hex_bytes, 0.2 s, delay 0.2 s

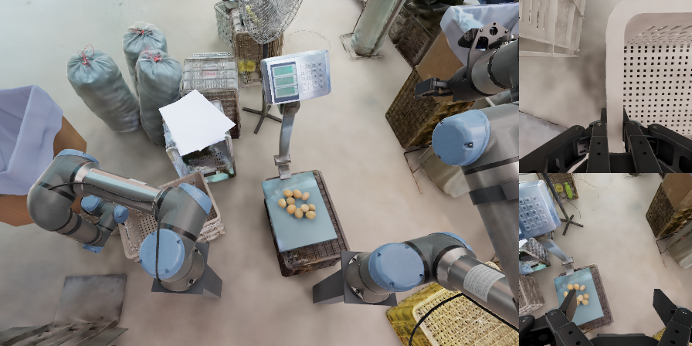R 444 511 491, 4 86 51, 100 0 -7, 87. L -742 1441 455, 0 100 0, 90 0 44, 16. Camera 1708, 1 88 47, 100 -1 0

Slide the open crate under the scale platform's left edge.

80080080080080080000881B8987F87FE7FF8C0FFF
